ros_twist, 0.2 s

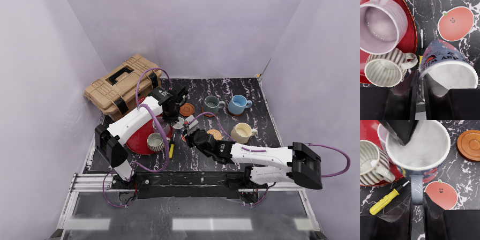R 206 16 155, 73 59 -36, 63 -78 0, 12. L 261 80 177, 32 -5 -95, -18 -98 -1, 6. Camera -126 23 852, 51 2 -86, 0 -100 -3

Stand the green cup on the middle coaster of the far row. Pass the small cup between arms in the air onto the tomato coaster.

right_twist: {linear: {x: 0.002, y: -0.003, z: -0.007}, angular: {x: -0.02, y: 0.01, z: 0.00}}
right_gripper: {position: 0.000}
left_twist: {linear: {x: 0.001, y: 0.012, z: 0.001}, angular: {x: 0.09, y: -0.01, z: -0.03}}
left_gripper: {position: 0.000}
